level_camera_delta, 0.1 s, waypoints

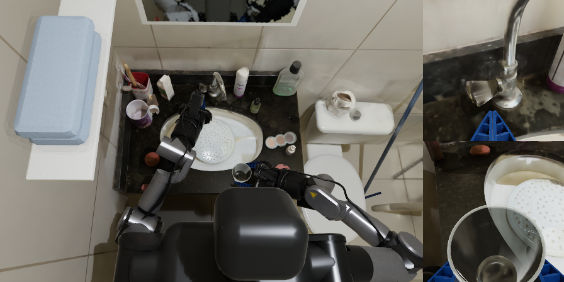R 121 1041 208, -82 50 27, 31 -1 95, 60. L -19 1019 494, 27 36 89, 96 0 -29, 0. Camera 1097, 1 95 31, 100 -2 0

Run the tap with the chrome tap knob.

R500505499500500500459 L499500500501500500500
